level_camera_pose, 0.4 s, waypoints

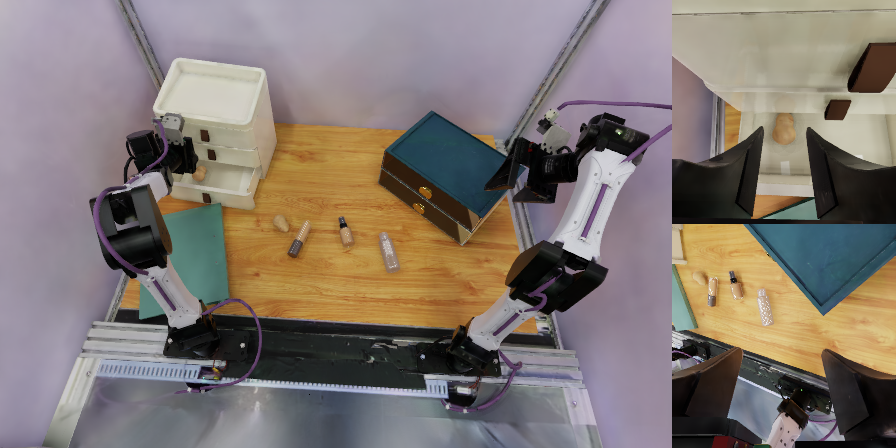R 392 647 475, -42 77 47, 88 48 1, 85. L -404 810 698, 11 42 90, 99 4 -14, 41. Camera 949, 2 86 51, 100 -3 0
R598662369458577547588548501085 L399703424511542590599504486041

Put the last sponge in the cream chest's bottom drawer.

L406706409507563577597479508064
